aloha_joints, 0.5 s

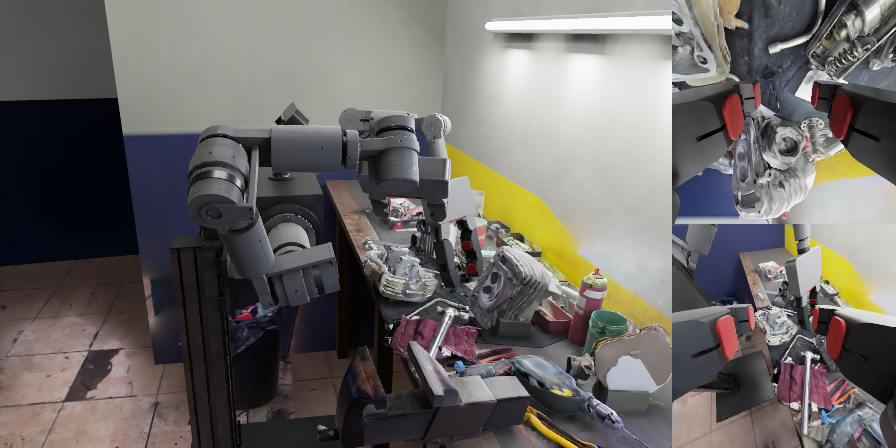R joints 102 61 79 100 24 75 -81, 375 -161 319, 31 76 -58, 92 -38 0, 106. L joints -42 98 51 -47 14 -72 25, 594 4 48, 18 -30 -94, 86 50 0, 98. Torso joints 580. Base. Head 0 45. Camera 22 -1324 724, 14 93 -34, 99 -15 0
[-0.741, 1.707, 0.890, -0.814, 0.238, -1.257, 0.443, 0.92, 1.785, 1.066, 1.383, 1.747, 0.414, 1.303, -1.418, 1.00, 0.580, 0.000, 0.000, 0.000, 0.000, 0.786]

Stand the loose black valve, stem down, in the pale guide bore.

[-0.841, 1.732, 0.893, -1.029, 0.257, -1.109, 0.172, 0.70, 1.785, 1.066, 1.383, 1.747, 0.414, 1.303, -1.418, 1.00, 0.580, 0.000, 0.000, -0.003, 0.000, 0.786]
